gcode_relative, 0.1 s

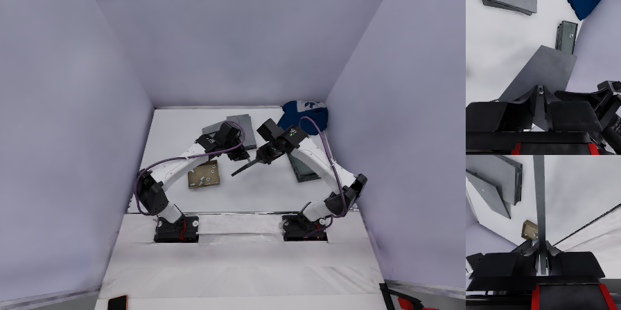R 233 -85 241, 32 10 -94, -81 -49 -32, 13. L 259 -24 224, 38 -54 -75, 20 -74 64, 15. Camera -167 40 969, 50 -1 -87, -1 -100 0

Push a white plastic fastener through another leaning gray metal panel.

T1 G91 G1 X0.0 Y0.0 Z0.0 A0.0 B0.0 C0.0 S0.0
T2 G91 G1 X-0.6 Y0.7 Z0.9 A0.0 B0.0 C0.0 S0.0
